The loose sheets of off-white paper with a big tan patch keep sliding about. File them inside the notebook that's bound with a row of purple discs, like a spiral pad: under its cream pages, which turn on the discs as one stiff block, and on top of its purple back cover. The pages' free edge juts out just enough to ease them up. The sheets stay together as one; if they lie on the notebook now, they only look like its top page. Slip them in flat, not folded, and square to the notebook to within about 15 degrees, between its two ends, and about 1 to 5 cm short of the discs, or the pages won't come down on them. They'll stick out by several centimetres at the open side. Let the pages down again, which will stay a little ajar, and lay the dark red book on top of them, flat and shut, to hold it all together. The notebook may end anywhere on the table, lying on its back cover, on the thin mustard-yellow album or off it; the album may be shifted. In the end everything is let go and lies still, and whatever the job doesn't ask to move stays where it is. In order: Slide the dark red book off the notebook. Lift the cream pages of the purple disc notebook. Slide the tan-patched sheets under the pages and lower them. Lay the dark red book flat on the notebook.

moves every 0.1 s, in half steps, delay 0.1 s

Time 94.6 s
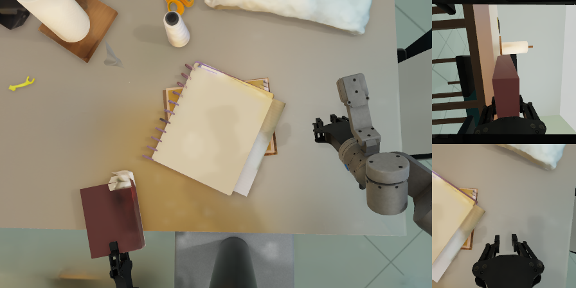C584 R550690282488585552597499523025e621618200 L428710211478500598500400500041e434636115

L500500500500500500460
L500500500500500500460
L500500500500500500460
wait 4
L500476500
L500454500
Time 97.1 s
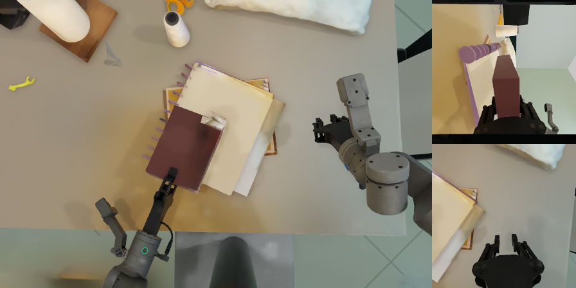C584 R550690282488585552597499523025e621618200 L469694256537517591502401517041e415645129

L554482567500522498490
L545482556500518498490
L533490539500514498490
L524496528502510498490
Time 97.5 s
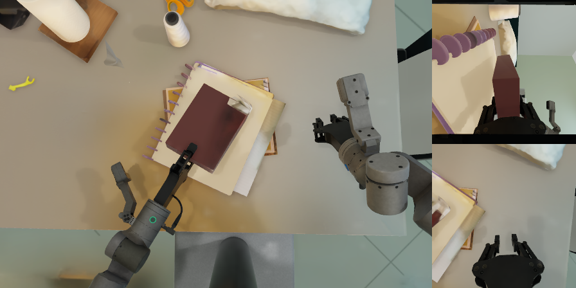C584 R550690282488585552597499523025e621618200 L479693268550518585504402519041e414655141

L515506513500504500490
L509510507
L508512505500500500490
L506512505500500500490
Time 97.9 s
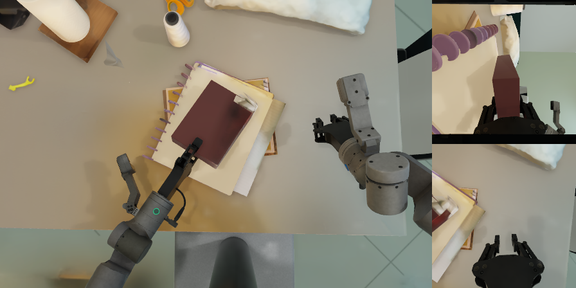C584 R550690282488585552597499523025e621618200 L481696270552520583506402520041e414657145

L506502505
L506496503
L504492502
L504492502
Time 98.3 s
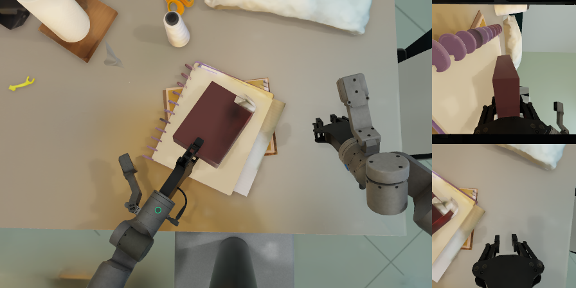C584 R550690282488585552597499523025e621618200 L481698270552521583506402521041e415658146

L504492502
L504490502
L504492502
L504492502
L502494500
hold
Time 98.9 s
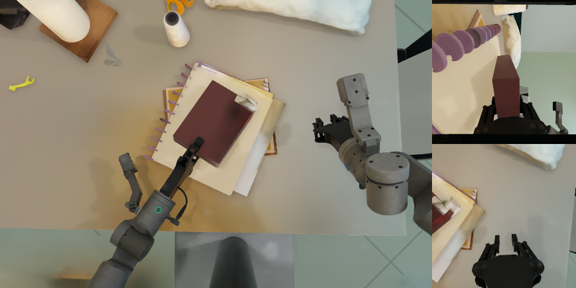C584 R550690282488585552597499523025e621618200 L482697271552520583506402520041e415658146

hold
hold
hold
L500508500485502509522
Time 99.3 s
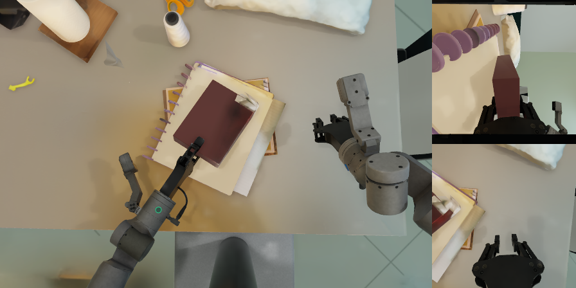C584 R550690282488585552597499523025e621618200 L482697271552520583505402520041e415658146

L502514500472502518522
L496512500472502520519
L494512497472502518505
L491510493481500512500
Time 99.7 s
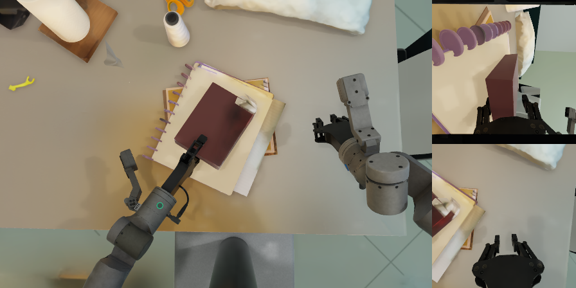C584 R550690282488585552597499523025e621618200 L482700269550543575518410539062e414658148

L487504491491500507500
L483512482492500505500
L482514478492500505500
L482512476493500505500
